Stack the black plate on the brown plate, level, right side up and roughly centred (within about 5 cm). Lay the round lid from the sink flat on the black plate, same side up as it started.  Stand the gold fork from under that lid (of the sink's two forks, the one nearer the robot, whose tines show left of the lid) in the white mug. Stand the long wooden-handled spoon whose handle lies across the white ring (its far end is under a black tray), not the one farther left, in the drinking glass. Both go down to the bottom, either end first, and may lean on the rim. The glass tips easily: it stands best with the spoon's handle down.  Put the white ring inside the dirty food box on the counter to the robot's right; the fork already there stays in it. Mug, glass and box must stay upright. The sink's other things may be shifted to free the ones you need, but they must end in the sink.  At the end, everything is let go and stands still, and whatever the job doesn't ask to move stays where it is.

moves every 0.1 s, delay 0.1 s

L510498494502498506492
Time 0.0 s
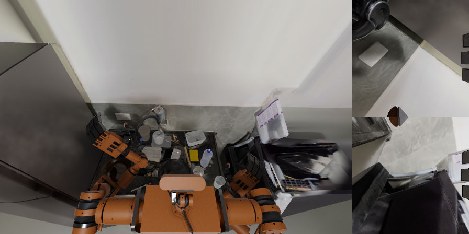C547 R615747362501561579400503499114e629764253 L407680396500537593400501500121e397760316

L519497489505497512492
L529495484507496518491
L533494480508494521488
L543494476510493525492
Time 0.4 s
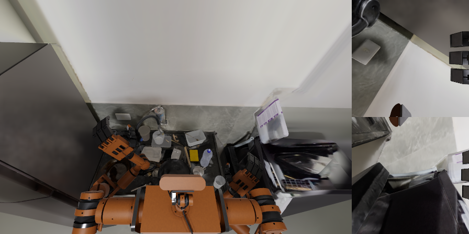C547 R615747362501561579400503499114e629764253 L417678390489528595402482494101e395760315

L549494472512492528488
L554496472513491530493
L555499474514492530490
L558504475515492529500
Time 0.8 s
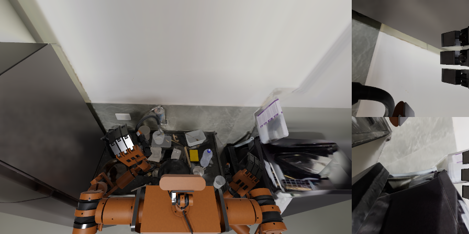C547 R615747362501561579400503499114e629764253 L442676377471498596422443475080e389757318

L558507476515492528500
L560511478515492528500
L560514480515492528500
L561516481516492527500
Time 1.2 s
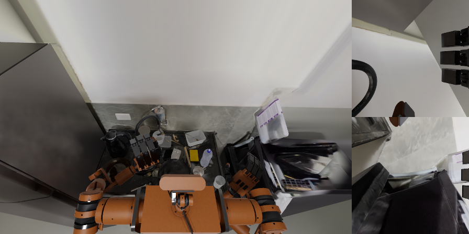C547 R615747362501561579400503499114e629764253 L468680366469464588454425453080e385752324

L560516481516493527500
L558519482517493527500
L555521484518493526500
L553525486519493527500
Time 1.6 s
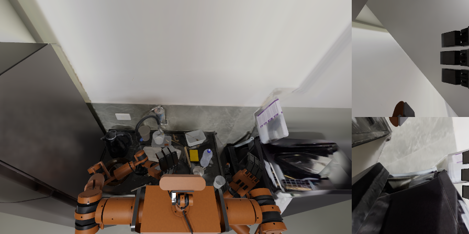C547 R615747362501561579400503499114e629764253 L493688358481433572489428431080e382743333

L551527487520493527500
L545531490521494527500
L541533492521495527500
L534534495522495527500
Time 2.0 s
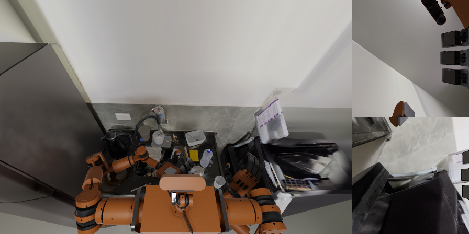C547 R615747362501561579400503499114e629764253 L514702352509413549519453414080e379727344

L527534498523496526500
L517533503523497526500
L510532506523498526500
L498530512522500526500e499473507
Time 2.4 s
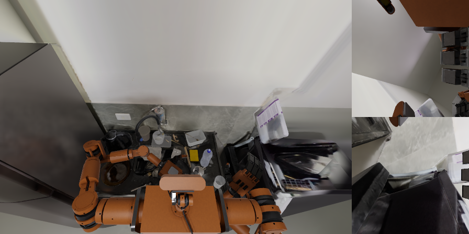C547 R615747362501561579400503499114e629764253 L522718352544413522534494406080e379708353

L489531515523501527500e499497501
L480532520522502527500
L474530521521503527500
L468529525519503527500e510503503
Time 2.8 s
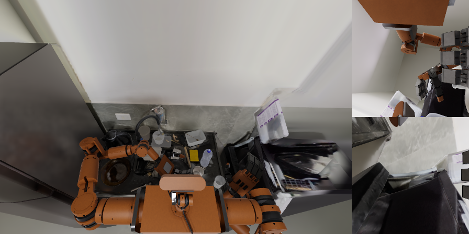C547 R615747362501561579400503499114e629764253 L516731358573432498526531409080e380702355

L464529527518503527500e514506504
L460530526517503527500
L458529527516503527500
L458528527514503527500e520505504
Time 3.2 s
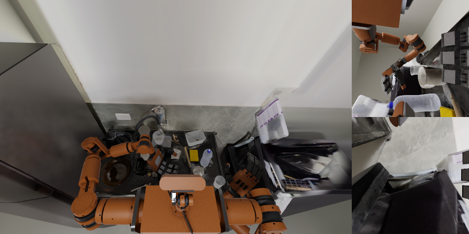C547 R615747362501561579400503499114e629764253 L500745368593470480502560420080e385702357

L458528527513503526500e521507504
L463526523511503522500
L468522520510502519500
L475517516508502515500e513507501
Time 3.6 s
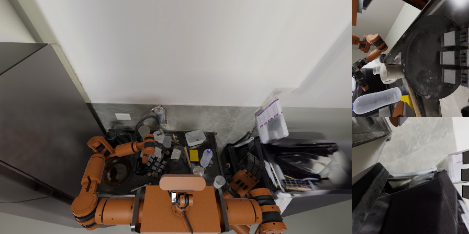C547 R615747362501561579400503499114e629764253 L482757380595513473472570435080e393703359

L479514514507502513500e512510500
L489508507503500507500
L498502502
hold
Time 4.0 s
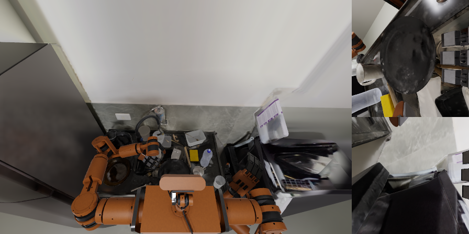C547 R615747362501561579400503499114e629764253 L476760384593526473463570440080e396704359

hold
hold
L496505498500498500495
L493511495500495500495
L491518493500493501485e499530491
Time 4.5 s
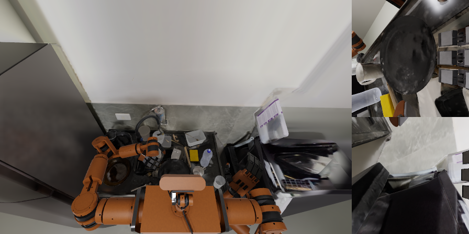C547 R615747362501561579400503499114e629764253 L476762383594525476465571438075e396708358

L490523491500492501483e501538488
L495525491500493501496
L500525493500495501495
L508522495500497500505e512525490
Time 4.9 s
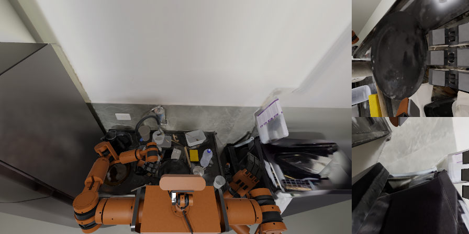C547 R615747362501561579400503499114e629764253 L473771380595527487471571436053e397719354

L513519496e517524491
L518514497500501500500
L522509499500502500500
L524505499500503500500
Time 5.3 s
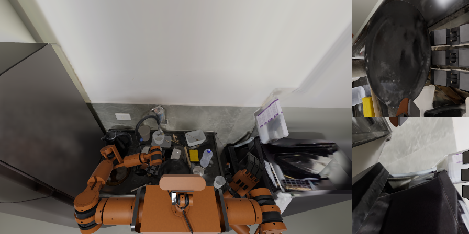C547 R615747362501561579400503499114e629764253 L479778378595528486470570435052e403725352

L525502499500504500500e524506497
L524501500500504499500e523507496
L523501500500503499500
L521501500499503498500
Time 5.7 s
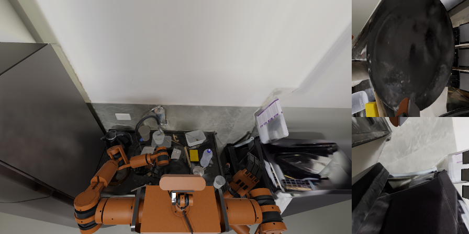C547 R615747362501561579400503499114e629764253 L489779378594528480466570437052e412725352

L520500501499503498500
L518501502499503497500
L517501501499503497500
L513501501498502496500
